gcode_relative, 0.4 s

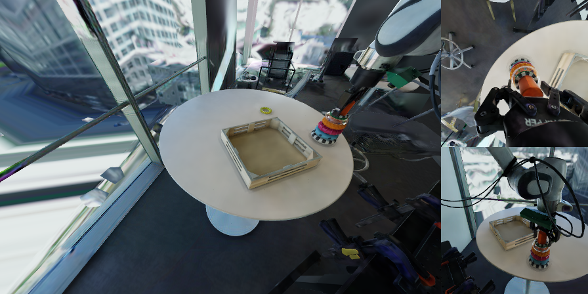R 544 -202 141, 0 0 -100, -6 100 0, 79. Camera 348 471 446, 61 -34 -72, -48 -88 1

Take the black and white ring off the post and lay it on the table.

G91 G1 X0.0 Y0.0 Z0.0 A0.0 B-0.1 C-0.1 S79.3
